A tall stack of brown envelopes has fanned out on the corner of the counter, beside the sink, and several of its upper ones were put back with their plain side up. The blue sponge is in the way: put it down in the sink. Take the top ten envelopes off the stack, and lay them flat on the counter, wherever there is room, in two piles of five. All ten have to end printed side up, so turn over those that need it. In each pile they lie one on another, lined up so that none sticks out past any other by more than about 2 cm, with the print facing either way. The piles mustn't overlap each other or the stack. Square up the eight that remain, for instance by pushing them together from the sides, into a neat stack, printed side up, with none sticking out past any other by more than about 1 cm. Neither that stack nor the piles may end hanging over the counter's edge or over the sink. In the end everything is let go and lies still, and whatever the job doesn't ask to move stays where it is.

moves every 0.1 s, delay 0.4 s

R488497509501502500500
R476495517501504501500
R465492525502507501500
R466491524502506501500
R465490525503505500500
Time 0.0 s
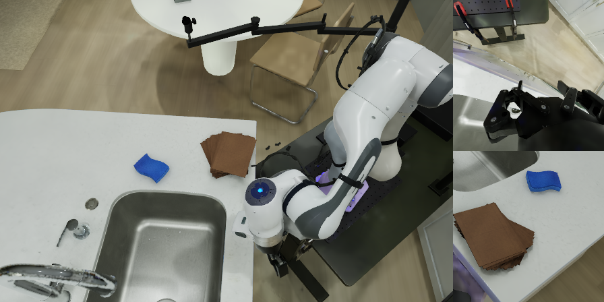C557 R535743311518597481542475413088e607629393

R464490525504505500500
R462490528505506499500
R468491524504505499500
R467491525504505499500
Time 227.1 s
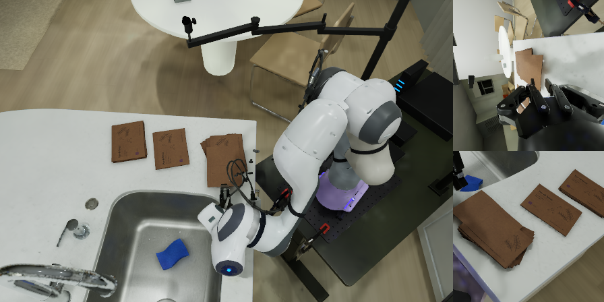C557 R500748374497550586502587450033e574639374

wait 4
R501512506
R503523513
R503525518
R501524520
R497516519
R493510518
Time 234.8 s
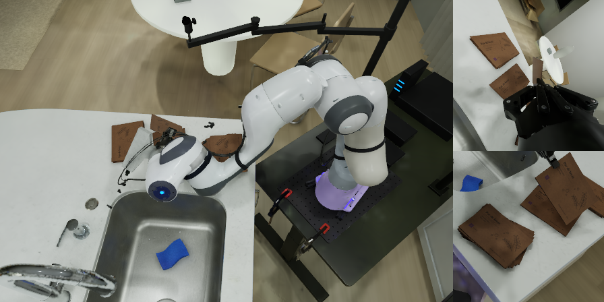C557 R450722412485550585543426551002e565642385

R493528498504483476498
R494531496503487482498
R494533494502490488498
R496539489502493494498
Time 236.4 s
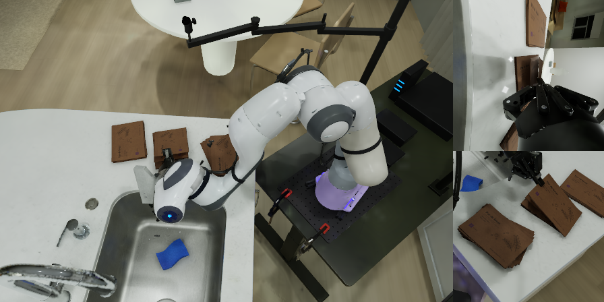C557 R450744407484549586490413548003e556648384

R499530494
R499528495
R498525495
R498523496
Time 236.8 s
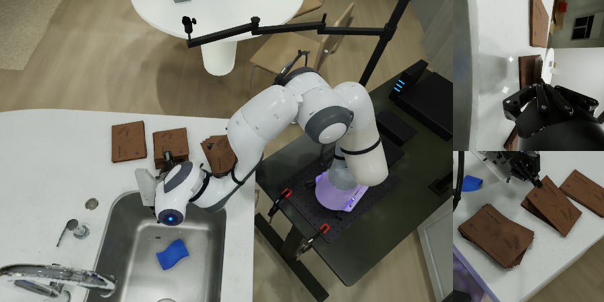C557 R450747407484548586490412547004e555649383

R498522496
R498522496
R498520497
R498515498
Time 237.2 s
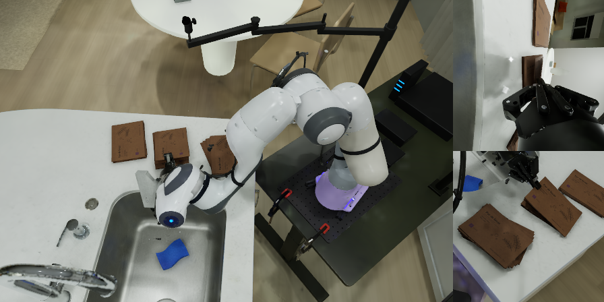C557 R451749406484548586490412547004e554650383

R498507500
R497501501
R498497501
R498496501
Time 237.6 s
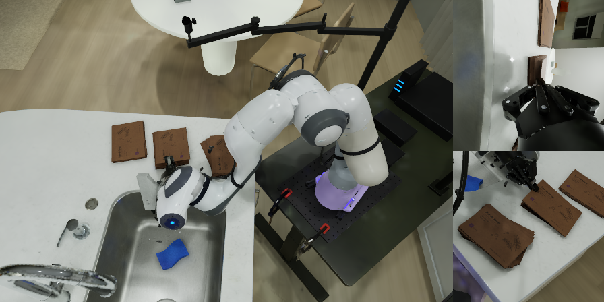C557 R451754405484549585490413548007e553651383

R499495500
R499495500
R499495500
R499495500
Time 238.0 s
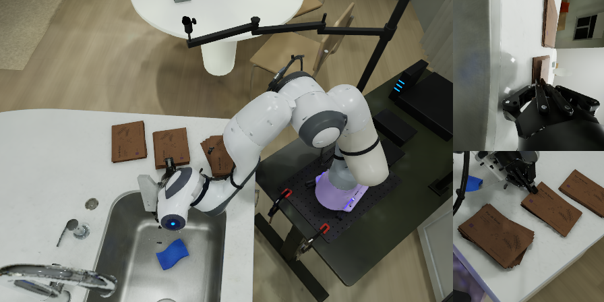C557 R450755405484550585490413549007e552652382

R500496500
R500496500
R500496499
R500496499
R501497500
R501497500
R501498500
R502498499500500499514
R502498499500500499509
R502499497500500499509
R503499494
R505496486
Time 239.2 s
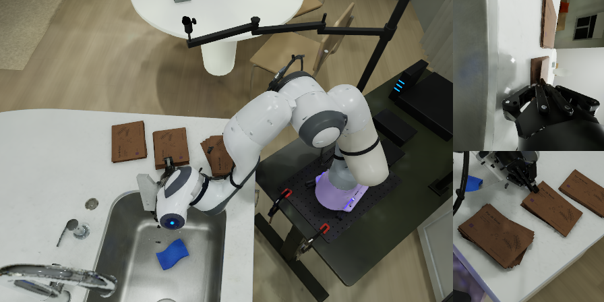C557 R450755405483550585491413549007e552652382

R507494478
R509478473
R511462471
R511466479496515519500
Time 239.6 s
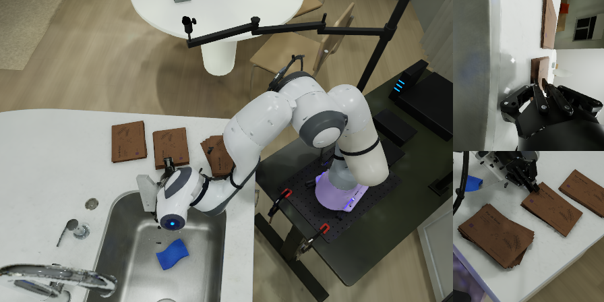C557 R450755404483550585490413549016e553652382

R510476488491527539500
R509490497488536554500
R509500502486541562500
R508503504486542563500
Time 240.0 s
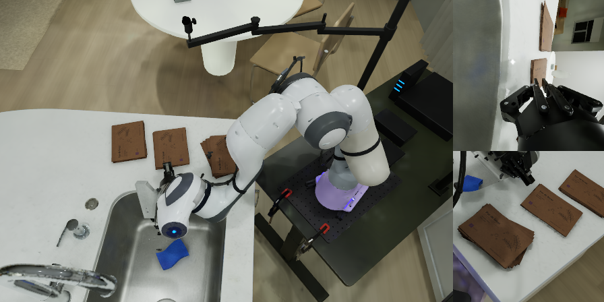C557 R450749397480549585491413549016e554651380

R508504503490533548500
R507503501489533549500
R506504500488535554500
R506504500486540562500
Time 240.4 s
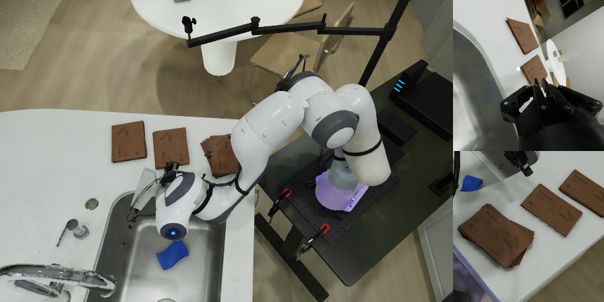C557 R450744394480550585547429553016e557649379

R505503500485541566500
R505504500485541566500
R504504500488531549500
R516500508488525533500
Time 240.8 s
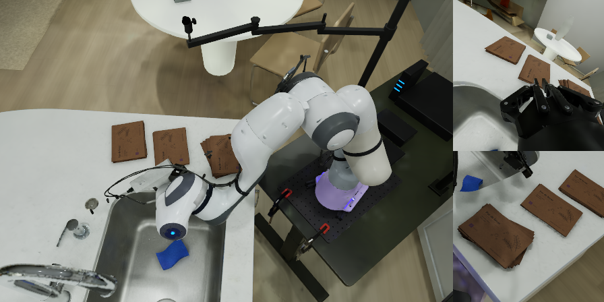C557 R451744395481549585589471536016e557649378

R528496516487520521500
R532493519488516515500
R540490523487515513493
R545489525485515512493
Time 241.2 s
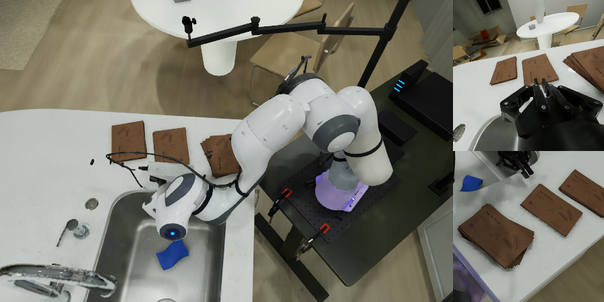C557 R451744395482549586596528504016e558648377

R543492523486513511495
R545493525485514511500
R547494527484516511500
R540497521487514509500
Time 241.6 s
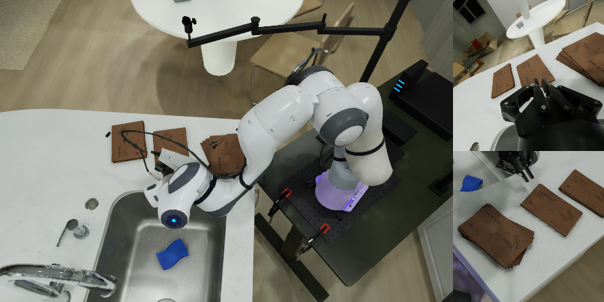C557 R457742400487555583590542486012e563644380

R540498524486515509494
R540500524484517510494
R541503527482519511494
R540503530481521511500
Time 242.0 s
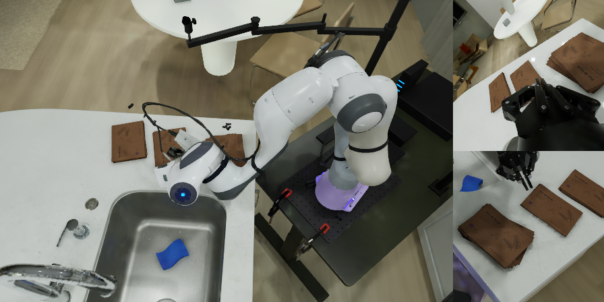C557 R467739407491564576583547470009e573637385

R538504531481521510500
R536505530481522510500
R534507528481522509498
R531509527480522509498
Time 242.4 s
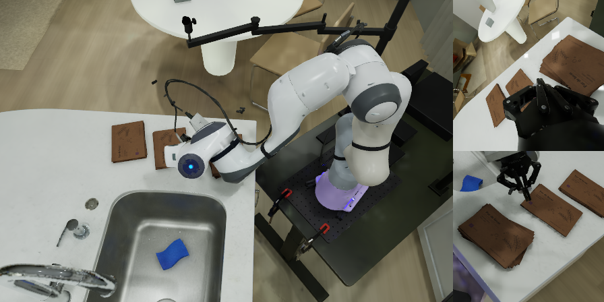C557 R476738415496574567573548452002e583633389

R529511526480521508498
R527511526480520508498
R526511526480520507498
R525511526481520507498
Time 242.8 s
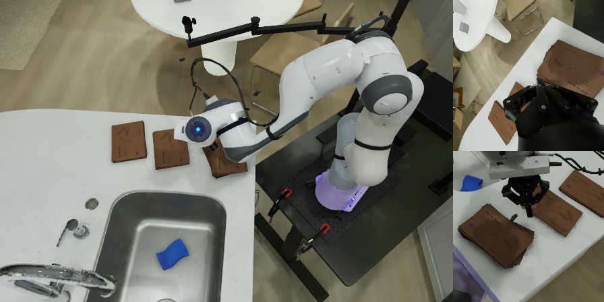C557 R484740425501585553557543430002e591631393

R523510524482519506498
R520509521484517506498
R517507516486514505498
R512505509490510504498
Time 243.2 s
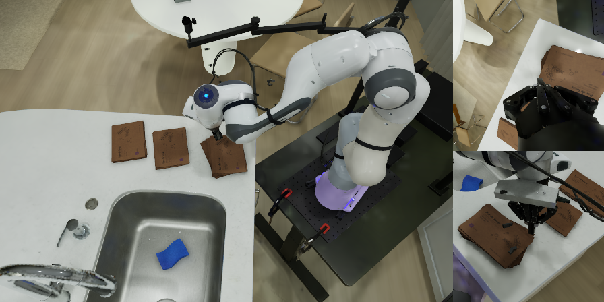C557 R491743434503593536539532413002e596630396

R510504506491508503498
R509503504492507503498
R509503505492507502498
R509503506493507502498
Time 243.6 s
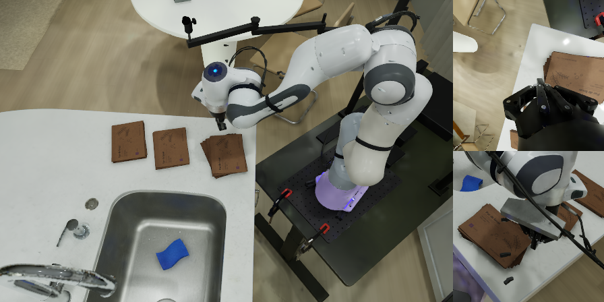C557 R496745441502598521523520405002e598630398

R508503506493507502498
R508503506493507503498
R508503506494507502498
R506502504495505502498
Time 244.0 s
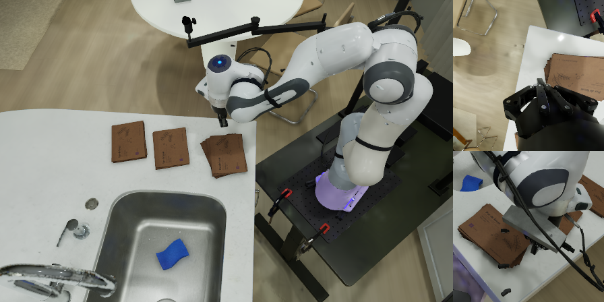C557 R498746444501599514516513402002e599630399

R505501501497503501498
R503501499497502501498
R503501498498502501498
R503501498498502501498
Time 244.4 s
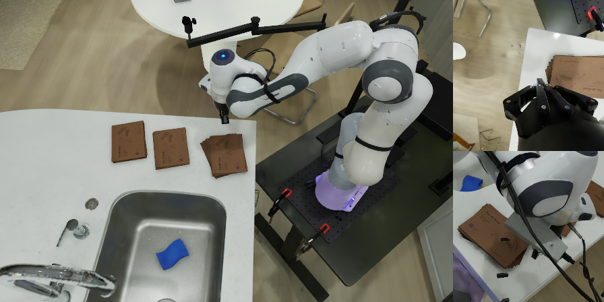C557 R499747446500600510512510401002e599630399

R503501498498502501498
R503500498
R502499499
hold
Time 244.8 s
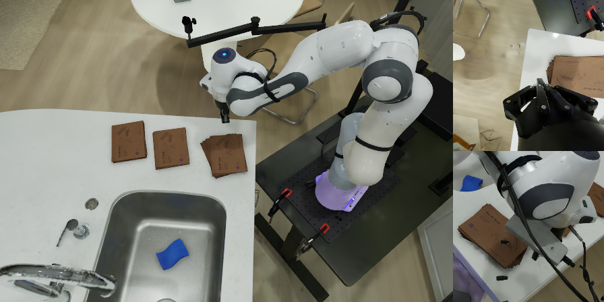C557 R500747446500600509511509401002e599630400

hold
hold
hold
hold
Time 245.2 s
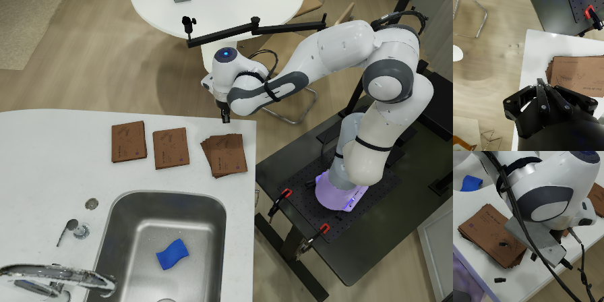C557 R500747446499600507509507401002e600630400

hold
hold
hold
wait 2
R500511498
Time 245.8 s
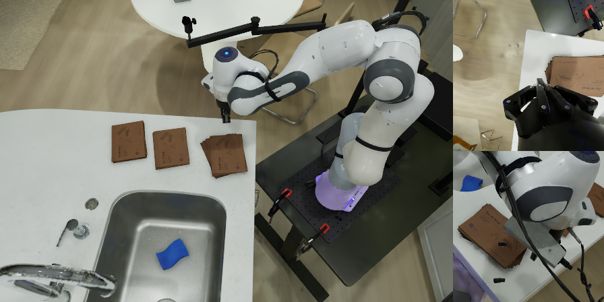C557 R500747446499600507509507401002e600630399

R500521496
R500527496
R499529498
R498522495
R498515492
R498508487
R498504483
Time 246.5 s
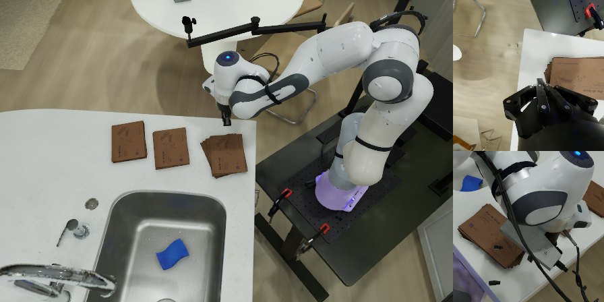C557 R501751445499600507509507401002e600630399

R499502474
R501500467
R503497461
R505495458
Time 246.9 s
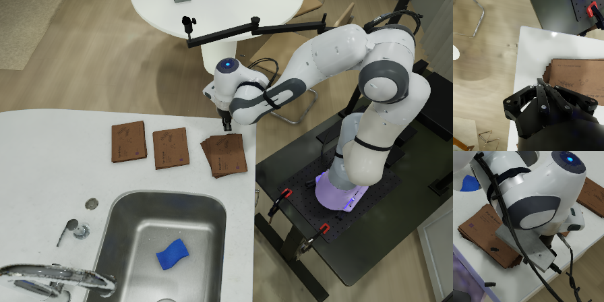C557 R502755442499600507510507401002e597630399

R507495457
R509495457
R509485462504501500498
R508474467507501500498
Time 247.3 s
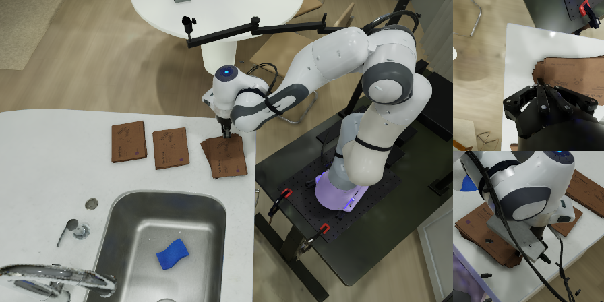C557 R501756434500600506510506401002e599630398

R508475467515501500514
R509480464521502501505
R509489460525502501507
R509495459527502501500
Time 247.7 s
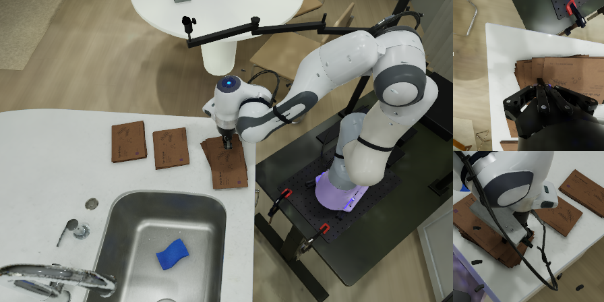C557 R502754421498600506510507401002e604629396

R508496461527502501509
R506495463528502502505
R503495464528502503509
R500495464529502503505
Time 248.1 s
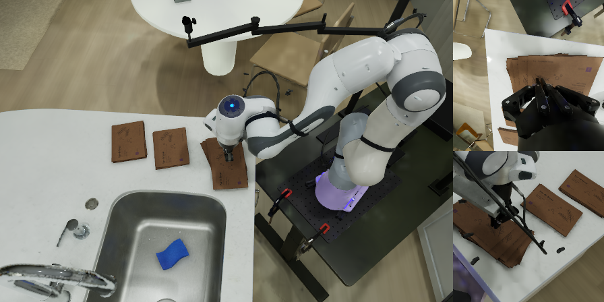C557 R503750409497597524510524403010e609629392

R496496463529502503510
R492496461528501503505
R488497472521501503500
R487498473519501503504
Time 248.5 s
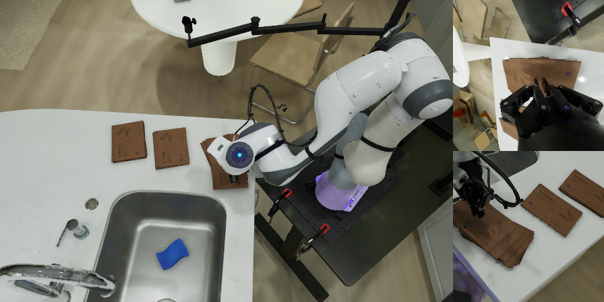C557 R506749397496588548509548413019e609629388

R487497477518502503500
R488496477518502503500
R488497480514501503500
R488498481513501503505
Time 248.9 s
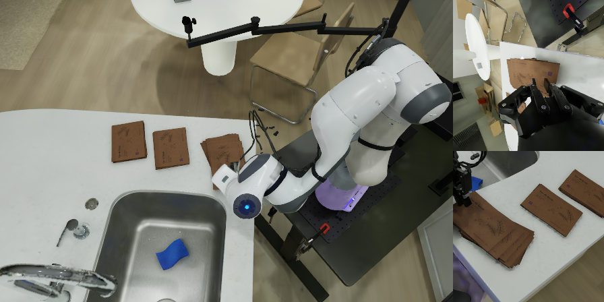C557 R508749385494573568508568427027e600630383

R488497485512500503505
R489496486512500503500
R489497486511500503500
R489497486510500503500
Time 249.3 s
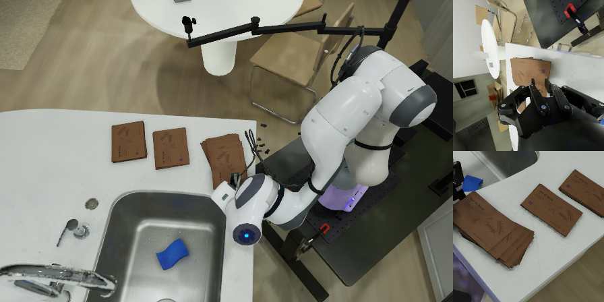C557 R508749380494565576507576436031e592631381

R489497486510500503500
R489496487510500503500
R490496488509500503500
R490497491507500504500
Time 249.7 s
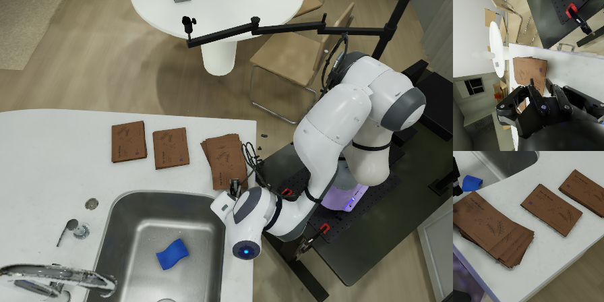C557 R508749377494559581507581442036e586633379

R490497494506500504500
R490496496505500504500
R490495497504500503500
R490495497504499503500
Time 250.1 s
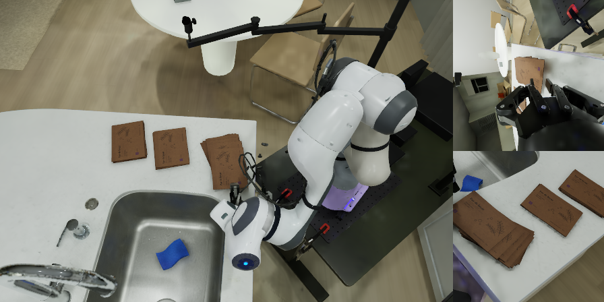C557 R508748374494554584507584446036e581635378

R490495497504499503500
R492497497503499503500
R495499498
R497500499
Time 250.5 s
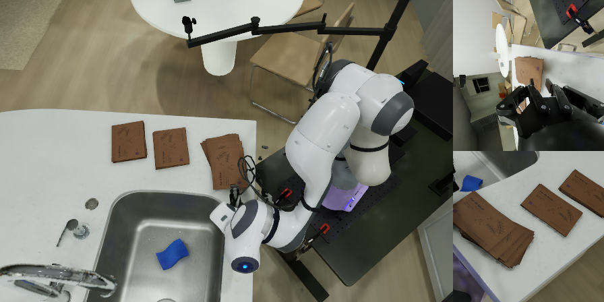C557 R508749373494553585507585447036e580636377

hold
hold
hold
hold
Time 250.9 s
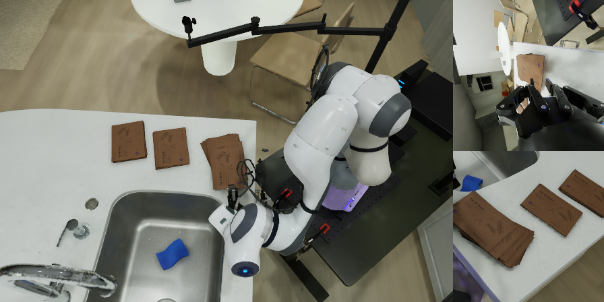C557 R506748372492550586505586450036e578636376

hold
hold
R502511507
R503523513500501500500
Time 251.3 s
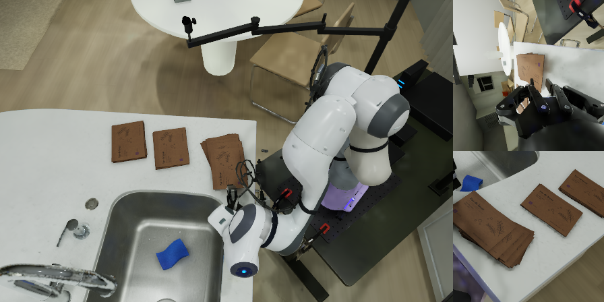C557 R505748373492550586505587450036e577637376

R503526518
R502527520
R500520519
R500513518
R499508517
R500505517
R500503513
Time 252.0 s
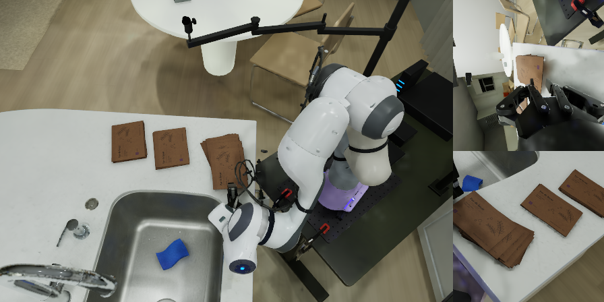C557 R506752377494548587504588452036e575638376

R502503509497499500500
R503502505497499500476
R503502503497499500476
R503499501497499500467
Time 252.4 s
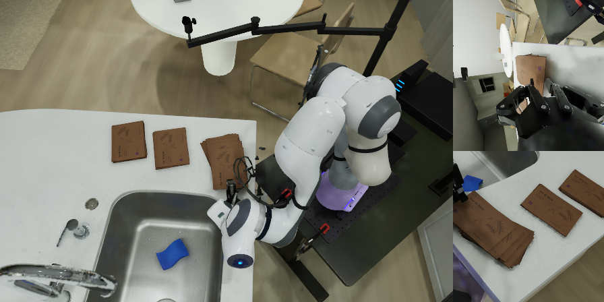C557 R505754381494548588504588453036e574638377

R503495500497499500477
R503483501497499500486
R503471503497499500492
R504455507497499499493
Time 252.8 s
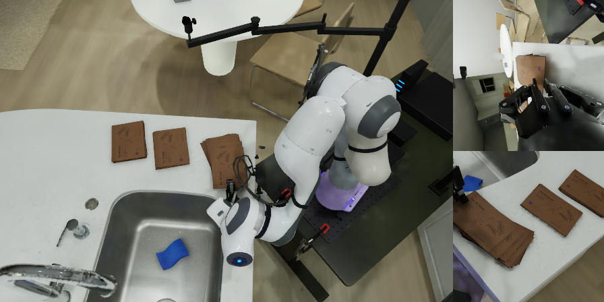C557 R505754382494548588504588453018e575638377

R506444510497499499493
R509435514497500498495
R510431518497500498500
R512451515496501498500
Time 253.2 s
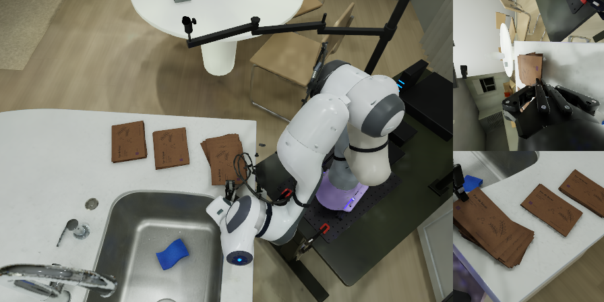C557 R503750382493548588503588453006e578636378

R513472512497501498500
R513491508497501497500
R513502506498501497498
R511506505498501497498
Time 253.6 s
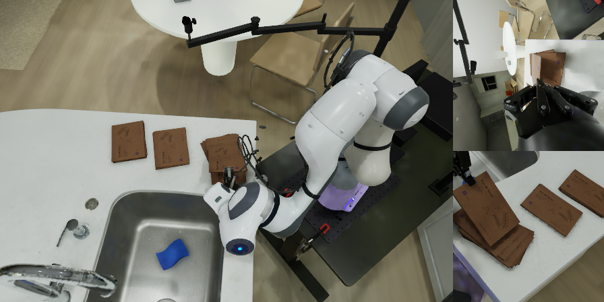C557 R502732385492548588503588453002e589632380

R510505504498501497498
R507503503498501498498
R504500501
R502499499
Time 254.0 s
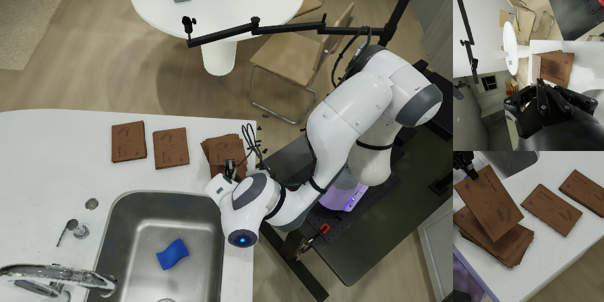C557 R503726386491548587503588452002e595631382

R500499498
R499500498
R499501499
R499502499
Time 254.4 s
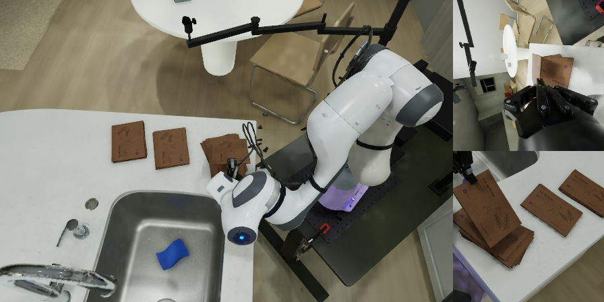C557 R505727388494549587504587451002e596631382

hold
hold
hold
hold
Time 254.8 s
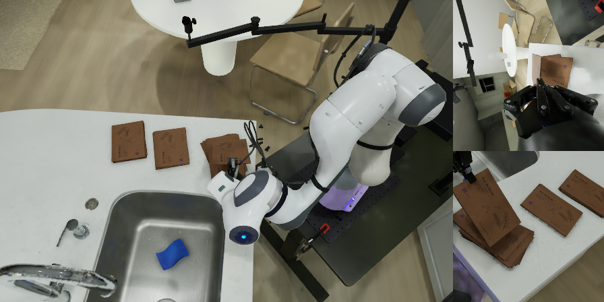C557 R505727387493550586504587450002e597630382

R485501505500499500498
R471501511500498500498
R458500516500497500498
R459499514501497500498
R455500515502497500498
R451501515502496500498
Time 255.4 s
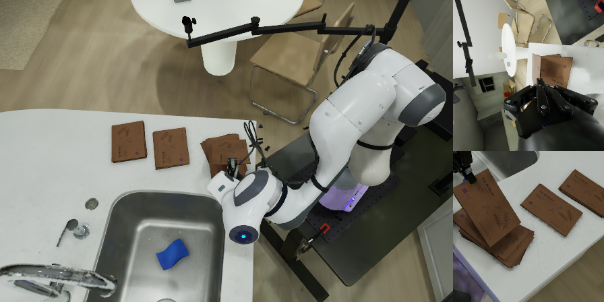C557 R504727388493551586504586449002e596630382

R446501516502496500498
R455502513502497499498
R453502514502497499498
R450502514502496500498
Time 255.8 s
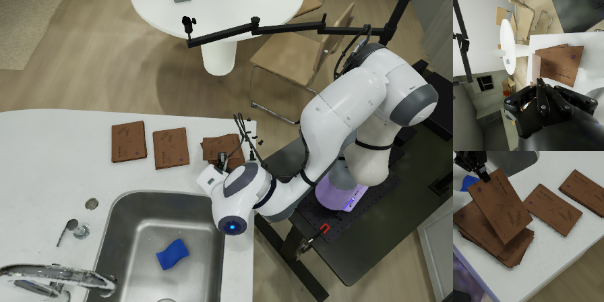C557 R496726392491551585505586449002e593631383

R445501516502496500498
R454502514502497500498
R453502515502497500498
R450503515502496500498
